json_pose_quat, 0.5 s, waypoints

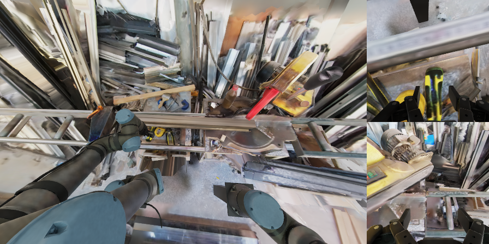R 378 -695 437, 49 -3 -87, 0 -100 4, 88. L 343 290 47, 4 -1 -100, 22 98 0, 56. Camera 86 -14 777, 46 7 -89, 6 -100 -5
{"right": {"position": [0.378, -0.695, 0.437], "rotation": [0.018, 0.967, 0.004, 0.253], "gripper": 0.088}, "left": {"position": [0.343, 0.290, 0.047], "rotation": [0.021, 0.111, 0.994, -0.002], "gripper": 0.056}}

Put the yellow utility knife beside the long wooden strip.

{"left": {"position": [0.345, 0.290, 0.018], "rotation": [0.022, 0.111, 0.994, -0.001], "gripper": 0.057}}
